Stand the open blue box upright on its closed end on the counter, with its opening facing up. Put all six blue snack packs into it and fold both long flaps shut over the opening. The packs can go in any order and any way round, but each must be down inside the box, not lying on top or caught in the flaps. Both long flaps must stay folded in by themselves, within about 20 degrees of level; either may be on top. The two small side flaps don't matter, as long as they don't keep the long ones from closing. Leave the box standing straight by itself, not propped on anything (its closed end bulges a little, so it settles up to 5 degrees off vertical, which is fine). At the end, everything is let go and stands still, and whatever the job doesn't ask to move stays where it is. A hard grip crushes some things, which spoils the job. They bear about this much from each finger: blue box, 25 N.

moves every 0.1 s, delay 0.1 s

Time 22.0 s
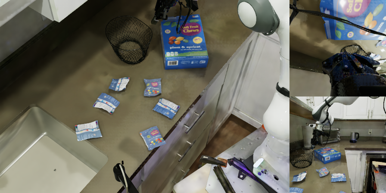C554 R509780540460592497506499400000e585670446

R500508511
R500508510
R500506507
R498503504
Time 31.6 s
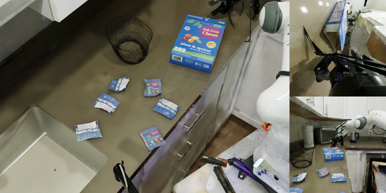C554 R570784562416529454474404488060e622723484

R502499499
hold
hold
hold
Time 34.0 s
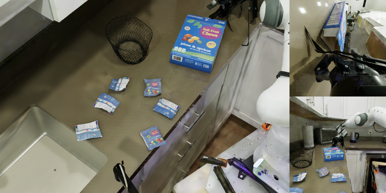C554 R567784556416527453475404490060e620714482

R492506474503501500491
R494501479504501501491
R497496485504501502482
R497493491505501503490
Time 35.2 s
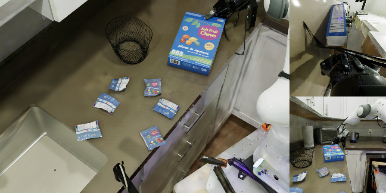C554 R563779544413520456485402484012e618698476

R490464478515499504494
R488456471522499498500
R485452464528500493500
R482451457532500488500
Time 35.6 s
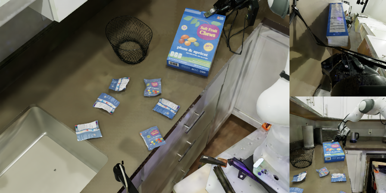C554 R560770539412521458490404472005e617688470

R481456448533500486495
R481462442534499484514
R482470438534499484500
R483475437534499484500
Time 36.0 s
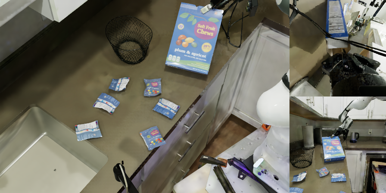C554 R554756528415541468480418446008e612666447

R484481436534499485494
R484485436534499485486
R484489437533499485488
R483491439533500486500
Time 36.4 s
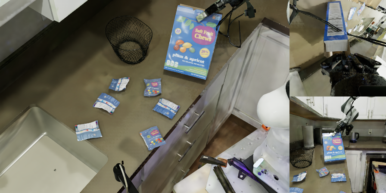C554 R548750511421559483471440425007e610655416

R484492446530500488500
R486494453527500490500
R488495461524500491500
R489496468522500493495
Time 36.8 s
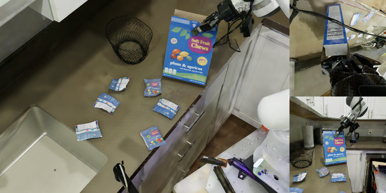C554 R543749494428570499466464413005e611655387

R490496475519499494514
R490496480517499494500
R491497486513499495500
R492496492511499496494
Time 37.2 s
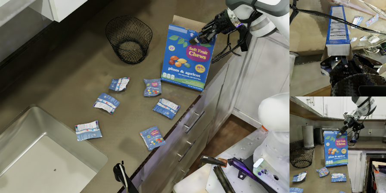C554 R540750484432573510464479409016e613660371

R493495498508499497486
R493494503506499498488
R493494506505499498500
R492494507504498498500
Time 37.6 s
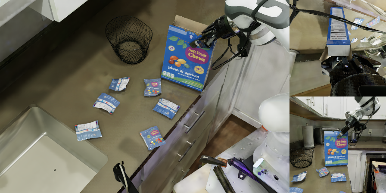C554 R540750481433573514463484408005e615663365

R492495507504498498500
R492495507504498498500
R492494506504498498495
R492494506503498499514
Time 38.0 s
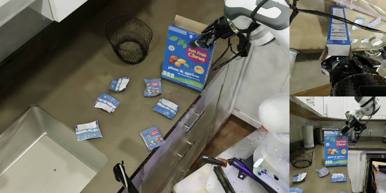C554 R540750482434574515463486408005e615663365

R494494505
R496496504
R498498503500500500493
R499500502499500500486
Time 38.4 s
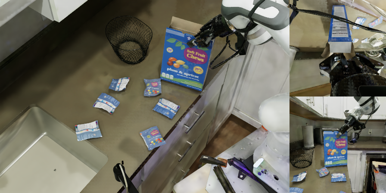C554 R539749483434574516464488407018e614663365

R500500501499500500489
hold
hold
hold
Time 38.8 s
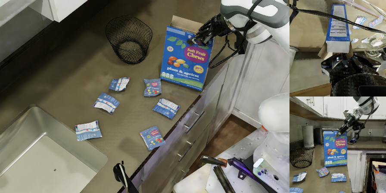C554 R538749483434574515465488407006e614662366

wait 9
R500500497
R499499495501500499494
R498498492501501499514
R497498489502501498508
R496498486502501497514
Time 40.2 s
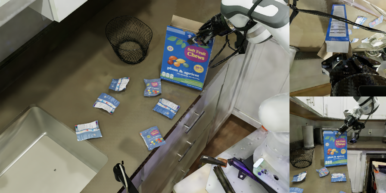C554 R538748483434574516465489407008e614663365

R496499484502502497505
R495491486500502493506
R494484490498502489500
R492472495495501484500
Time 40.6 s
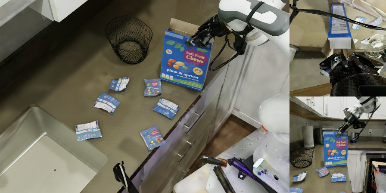C554 R537747481438576517464491407019e614664362

R488463501493500481500
R486468513491500478491
R484478523490500477491
R480494530488500477482
